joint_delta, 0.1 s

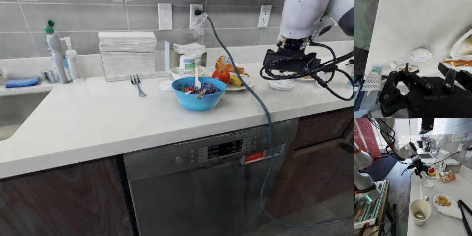R joints -31 7 42 -138 -71 129 130, 524 -29 73, 29 -62 -73, 91 42 0, 88. Camera 197 662 248, 73 -46 -50, -54 -84 0

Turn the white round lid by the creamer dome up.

R507552489509450489543500
